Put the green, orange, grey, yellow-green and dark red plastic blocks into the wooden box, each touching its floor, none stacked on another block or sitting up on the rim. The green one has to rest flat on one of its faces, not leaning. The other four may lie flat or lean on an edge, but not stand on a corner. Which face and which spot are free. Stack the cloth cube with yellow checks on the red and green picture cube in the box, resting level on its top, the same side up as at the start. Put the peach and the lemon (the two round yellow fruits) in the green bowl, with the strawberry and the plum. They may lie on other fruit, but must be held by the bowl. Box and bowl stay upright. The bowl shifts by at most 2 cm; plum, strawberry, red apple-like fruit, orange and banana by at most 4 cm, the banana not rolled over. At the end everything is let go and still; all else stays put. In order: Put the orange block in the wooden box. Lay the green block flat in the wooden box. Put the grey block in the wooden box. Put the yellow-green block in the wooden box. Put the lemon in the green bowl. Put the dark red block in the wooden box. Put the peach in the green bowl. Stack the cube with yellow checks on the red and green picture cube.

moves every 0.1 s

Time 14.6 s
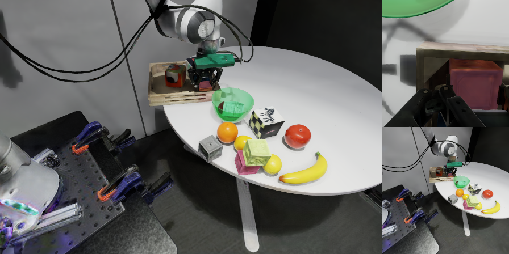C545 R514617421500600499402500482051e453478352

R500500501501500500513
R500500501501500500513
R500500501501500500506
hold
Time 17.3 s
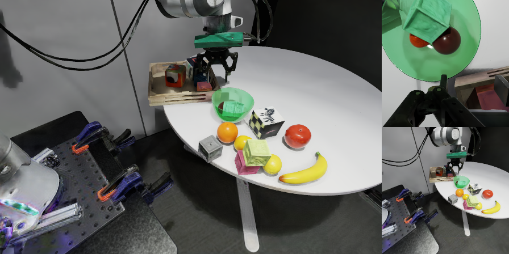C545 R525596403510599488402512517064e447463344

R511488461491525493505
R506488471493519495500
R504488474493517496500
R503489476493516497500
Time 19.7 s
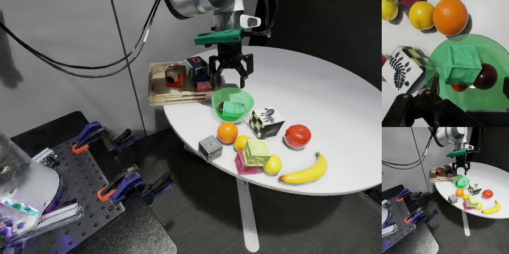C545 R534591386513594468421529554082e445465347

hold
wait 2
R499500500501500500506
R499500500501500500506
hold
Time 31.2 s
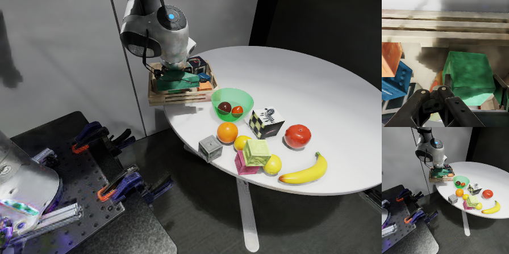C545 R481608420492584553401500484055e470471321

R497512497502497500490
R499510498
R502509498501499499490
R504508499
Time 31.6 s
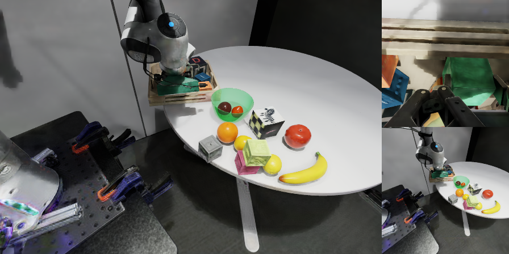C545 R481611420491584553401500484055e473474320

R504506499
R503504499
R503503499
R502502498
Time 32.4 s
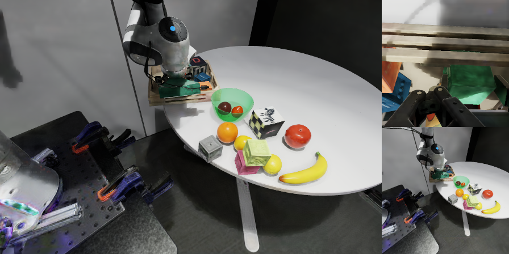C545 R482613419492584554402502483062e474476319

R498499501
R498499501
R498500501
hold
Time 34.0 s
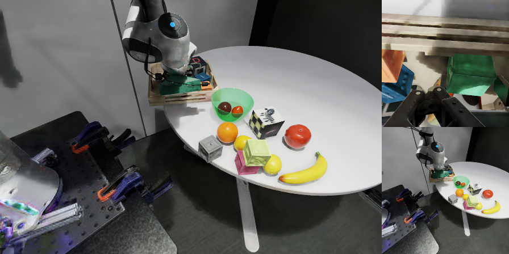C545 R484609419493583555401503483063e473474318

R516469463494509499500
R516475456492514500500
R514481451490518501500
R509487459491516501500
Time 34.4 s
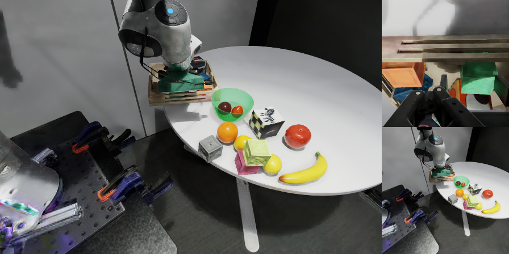C545 R489604409501586550400504495063e468465315

R511491456491518501500
R514494455490520501500
R512496462491517501500
R513495461491519501500
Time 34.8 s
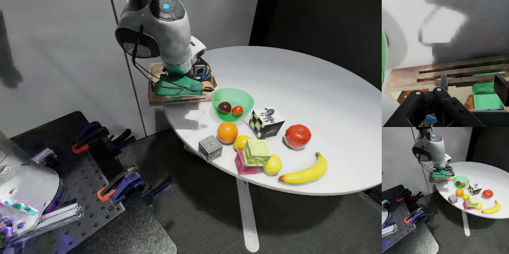C545 R494604398507590543401503510063e462460317

R514494459491521502500
R511493466493517502500
R511492464493518503500
R511492461493520504500
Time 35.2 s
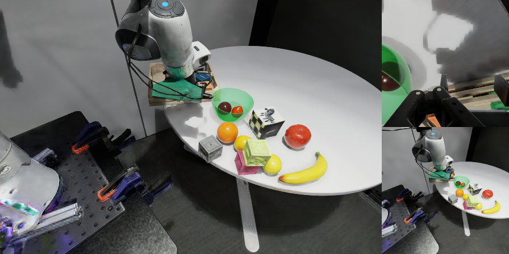C545 R499606387512593533403503526063e456456321

R507491467494518504500
R508490466494519505500
R509490465494521505500
R507490471496517504500
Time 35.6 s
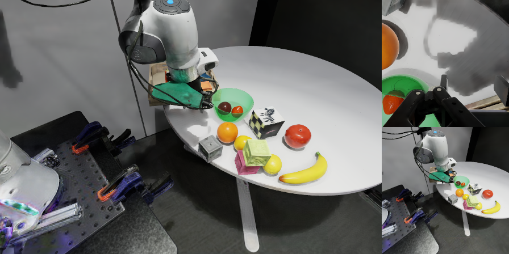C545 R503607376514596524409503542063e449453327

R508491467495518505500
R508492463495520506500
R507492468496517506500
R507493466496518506500
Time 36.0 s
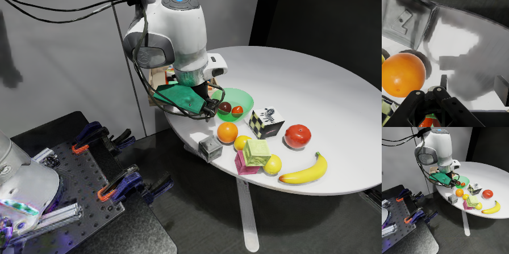C545 R508607366514598515417503555063e445452330

R507493464495520507500
R505494469496518507500
R503495467496518508505
R501497469496518509505
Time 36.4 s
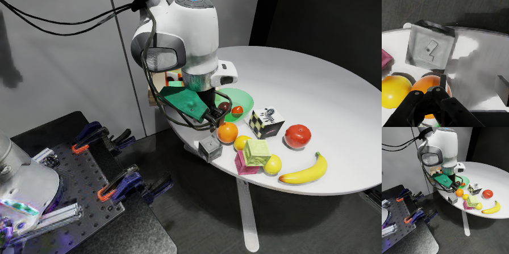C545 R511607355510599508426502568067e443452331

R501498470496518509500
R501497480497514507500
R503497485498512505500
R504498489499511505500
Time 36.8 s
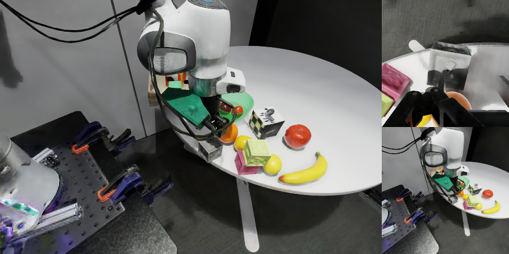C545 R512607347505600503435501576068e443452331

R505498489499511504500
R506499490499510504500
R505499491499509504500
R505500493499508504500
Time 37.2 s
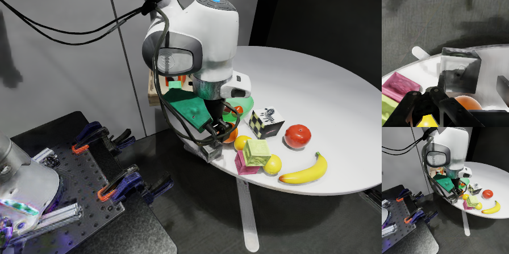C545 R514607344503600502440500580068e444452330

R505500494499508503500
R505499494499508503500
R504499494499507503500
R502499497499506503508
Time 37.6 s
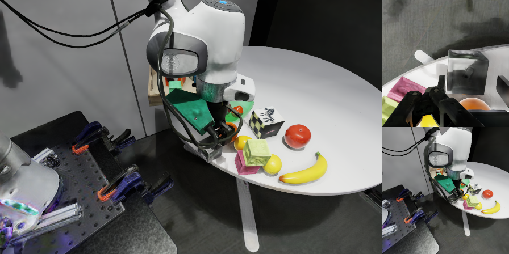C545 R515608341502600500443501583070e444452331

R501499499499504502508
R501498501500504502505
R500498502500504502500
R500498502500504502500
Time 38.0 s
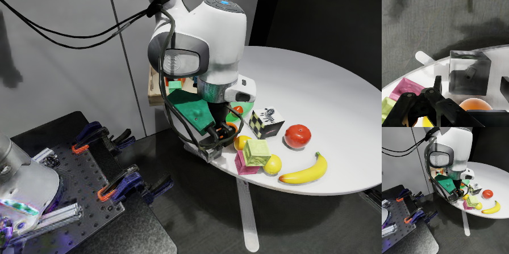C545 R515608341501600500444501583077e445453331

R500498502500503502500
R500498502
R500499501
hold
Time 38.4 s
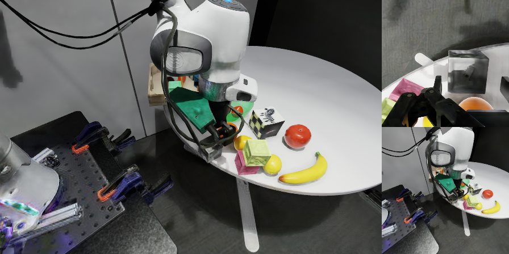C545 R515607341500600500446500584077e444453331

hold
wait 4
R503506501501501498500
R506512502501501497500
R507519502501501497500
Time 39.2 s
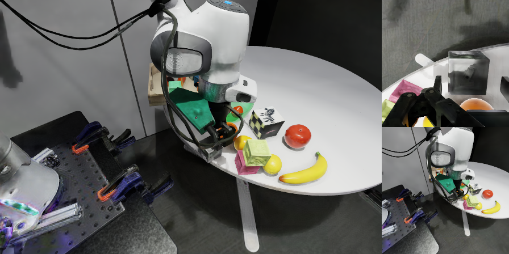C545 R515608341500600500447500585077e445453332

R506525502501501497500
R503528499501500499500
R499530497500499500500
R500522498
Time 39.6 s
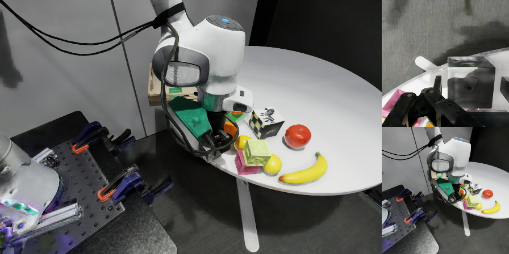C545 R514616341499600499448501586077e449457334

R503513499
R504506501
R505501502503499498500
R504500502503499498500
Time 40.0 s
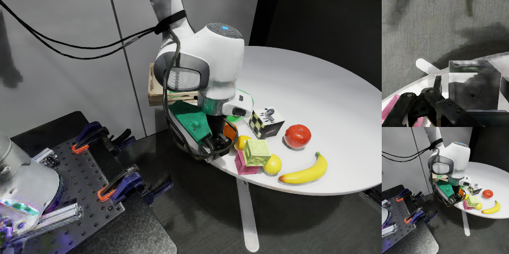C545 R514618341498600498448501585077e451460335

R504500502503499498500
R502500501502499499460
R501500500501499499460
R500499501501499499460
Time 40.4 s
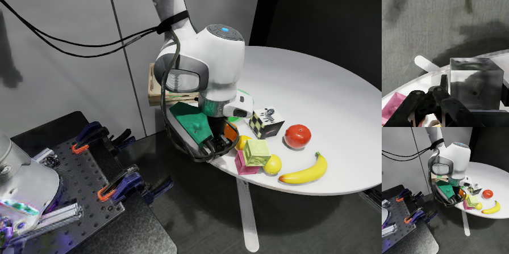C545 R515618341500600500447500585058e451460335

R500499501500499500460
R499499500500500500460
R499499500500500500460
R499499500500500500460
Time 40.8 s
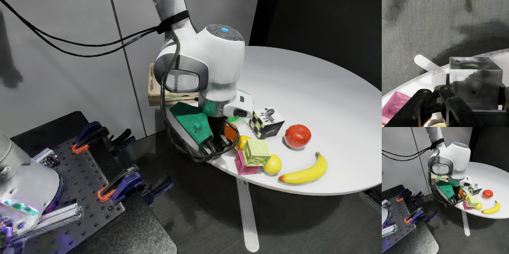C545 R516618341500600500447500585051e451459334

R499499500500500500460
R499499500
R498499500
R498499500
R498499500
R496487500499500501490
R493474500499500502490
R491457507
R487443514
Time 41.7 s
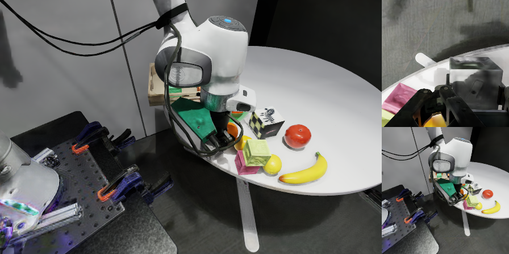C545 R517613342501600499446501584051e448457334

R483445527500504503490
R478454535500507503490
R476465538499509503490
R476478538498510502490
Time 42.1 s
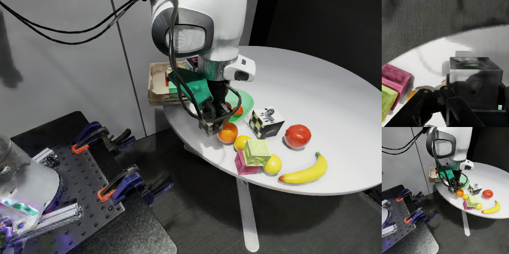C545 R514600354500600501449499586051e439450331

R478487538497511502490
R481492538497511502490
R487494527497509502490
R490495528496509502490
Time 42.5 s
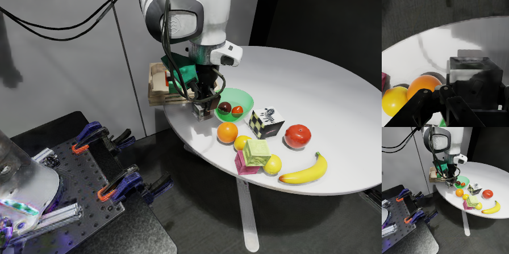C545 R509598367500600502456498590051e435449333

R491496531496509502490
R491497537496510502490
R492499530496508502490
R492500532495508501490
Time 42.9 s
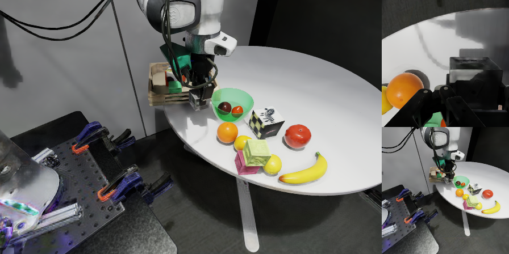C545 R507596378499600503463497593051e433450336

R492501534495509501490
R491501539495510501490
R493501531495509501490
R493501532495509501490
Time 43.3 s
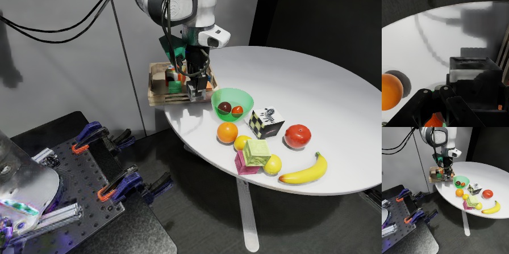C545 R504595389499600502469497595051e431452341

R493501533495509501490
R492500539495510501490
R493501531495508501490
R493501532495509501490
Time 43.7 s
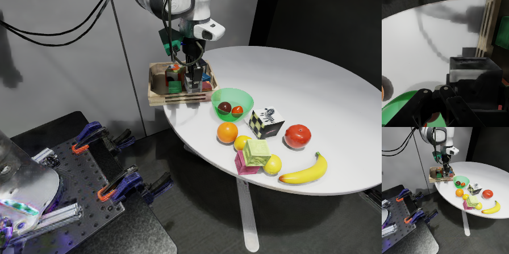C545 R502595401499600502476497597051e430455345

R493501534495510501490
R493500539495510500490
R494501531495508500490
R494501529495508500490
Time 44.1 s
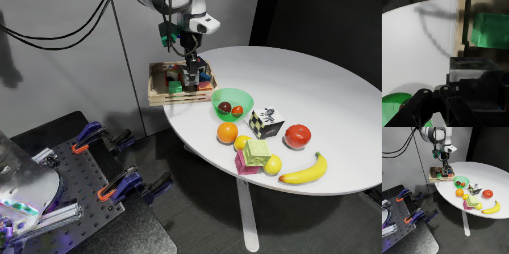C545 R499594412499600502482498598051e428458349

R496502525495508500490
R497501523495508500490
R497501520496507500490
R497501516496506500490
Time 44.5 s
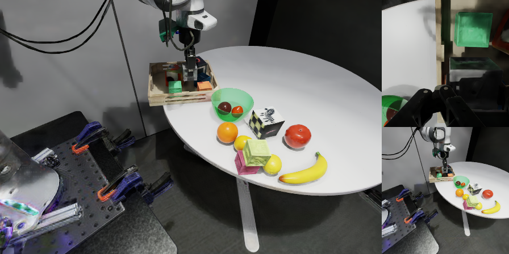C545 R498594420499600502487498599051e428461352

R497501512496505500490
R497501509496505500490
R497500508496505500490
R497500507496505500490
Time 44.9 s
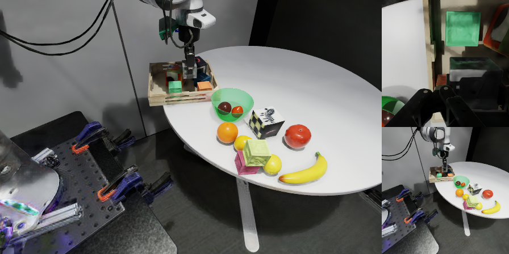C545 R498594424499600502489498599051e428462354

R497500505496504501490
R498500504496504500490
R500500503497504500490
R500500501497503500490
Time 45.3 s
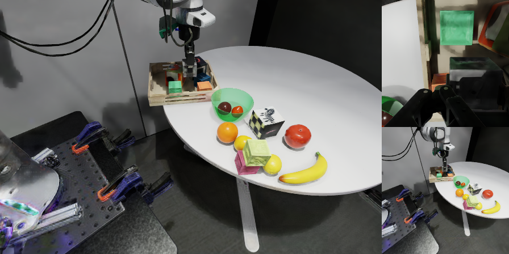C545 R498594426500600503490497599051e428463355

R499501500497503500490
R498501499497503500490
R498501498497503500490
R498501498497503500490
R498501498497503500490
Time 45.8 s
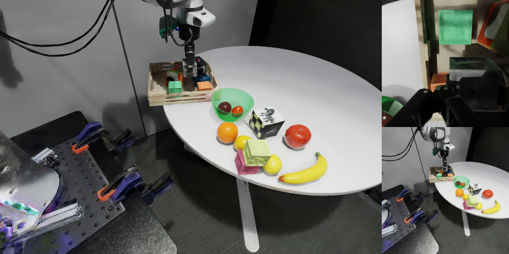C545 R498594426500600503491497600051e428463355

R498501498497502500490
R499500498497501500490
R501500497
R503499497
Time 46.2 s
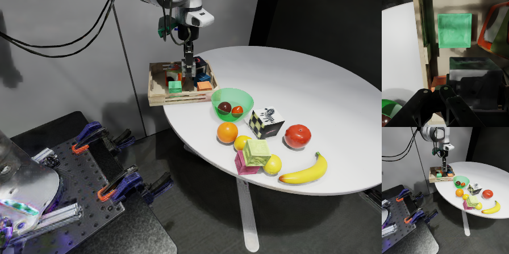C545 R497594426499600501493499600051e427464355

R503499497
R502499498
hold
hold
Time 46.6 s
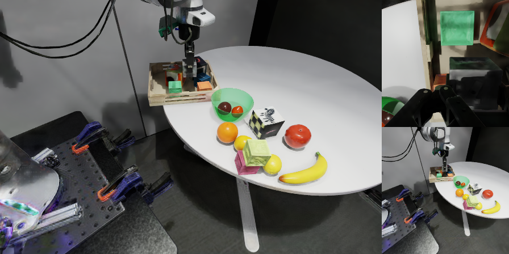C545 R498594426500600500493500600051e427464356

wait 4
R501502501501500499490
R502504503
R503507505502500498490
R504509507503500498490
R505510509504500498490
R504509509504500498490
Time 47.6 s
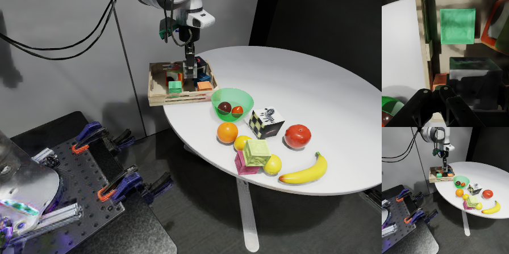C545 R499596426501600500492500600051e427465356

R503510509504500499490
R502510508504500499490
R501511508504500500490
R501512507504500500490
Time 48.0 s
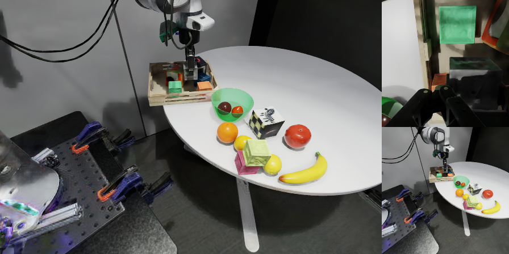C545 R499598426502600500492501600051e427466357

R501513507504500500490
R502512507504500500490
R502512507504500500490
R502512507504500501490
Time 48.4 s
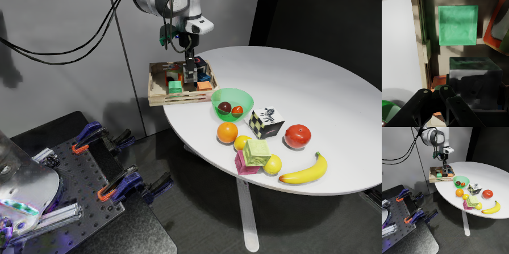C545 R499601426503600499492501600051e428468358

R502512508504500501490
R502512508504500501490
R502513508504499500490
R502511507504499500490
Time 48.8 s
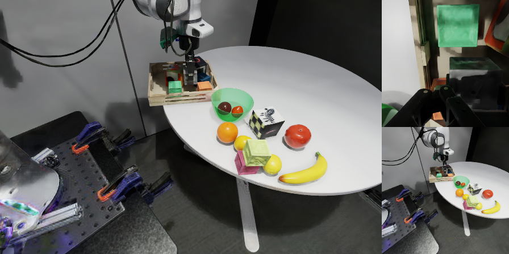C545 R499603426503600499492501600051e428469360

R502512507504499500490
R502512507504499501490
R502512507505499501490
R502512507505499501490
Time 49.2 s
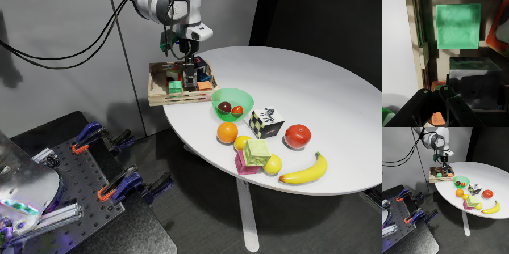C545 R499606426503600499493501600051e429471360

R502513507505499501490
R502511507504499501490
R502511507504499500490
R502511507504498500490
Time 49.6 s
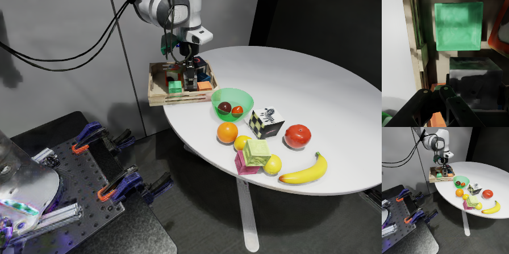C545 R499609426503600499493501600051e429472361

R502512507504498500490
R501513506504499501490
R502513506505499501490
R502511506505499501490
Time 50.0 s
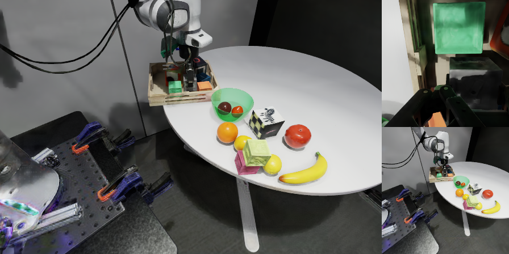C545 R499612426503600499493501600051e430474362

R501510505504498501490
R500510504503498502490
R499510503503498502490
R498510502502499502490
